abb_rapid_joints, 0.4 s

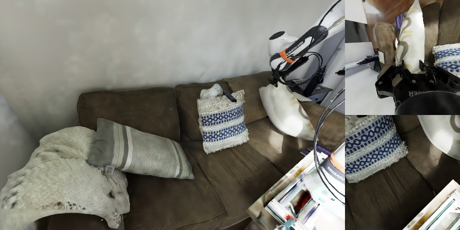R joints 27 13 -58 -124 -34 137 8, 469 -378 666, -12 -57 -82, 20 79 -58, 52. Camera 56 706 986, 71 -43 -56, -50 -87 4
MoveAbsJ [26.6,12.9,-57.5,-123.6,-34.2,137.0,8.4], vmax, fine, tool0;
g_MoveTo 52.0;

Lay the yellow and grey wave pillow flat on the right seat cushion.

MoveAbsJ [23.2,10.0,-61.9,-131.2,-44.9,151.9,3.5], vmax, fine, tool0;
g_MoveTo 25.2;
